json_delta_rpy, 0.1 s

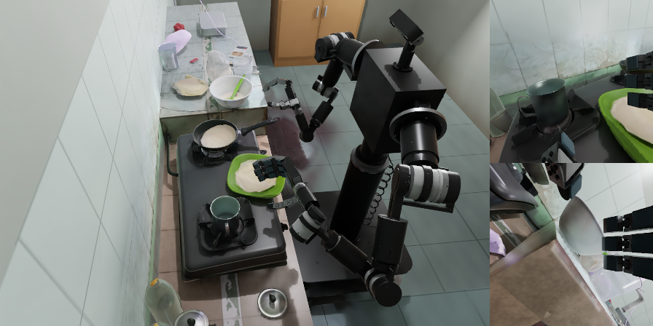R 322 -472 266, 93 -1 -37, -10 96 -27, 66, tips -112 -56 137, -125 -131 138, -100 -150 138, -75 -169 130. L 431 188 284, 90 19 -39, 32 -90 31, 114, tips -110 43 144, -162 175 129, -134 194 130, -107 213 121. Camera 599 1029 1310, -7 -70 -71, -99 10 0

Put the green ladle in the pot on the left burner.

{"right": {"grip": 0.57}, "left": {"position": {"x": -17.9, "y": -2.9, "z": -2.8}, "rotation": {"roll": 0.7, "pitch": -1.4, "yaw": -4.4}}}
